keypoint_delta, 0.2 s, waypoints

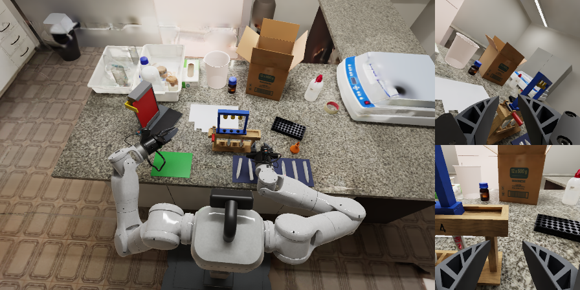R 226 971 621, 3 28 96, 100 -1 -3, 41. L -183 844 619, 73 3 68, 55 -61 -57, 35. Camera 1079, 1 84 54, 100 -1 0

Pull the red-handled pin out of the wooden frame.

R472529500510494504501495501 L501493501501489493514490489
